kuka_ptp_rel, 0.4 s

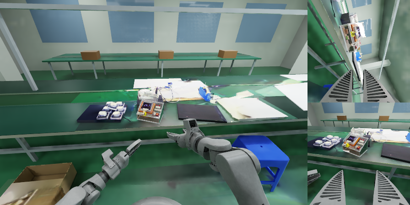R joints -83 -5 -10 -139 0 -66 5, 415 -103 181, 82 23 -52, 27 -96 0, 89. L joints 73 34 29 -72 -101 9 -39, 424 119 82, 82 -58 1, -13 -18 97, 29. Base. Camera -118 26 685, 87 0 -50, 0 -100 1

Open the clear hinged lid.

R: GRIP(88.8)
L: GRIP(30.3)
SET_base({forward 17.6, left 9.6, turn_left -0.56})
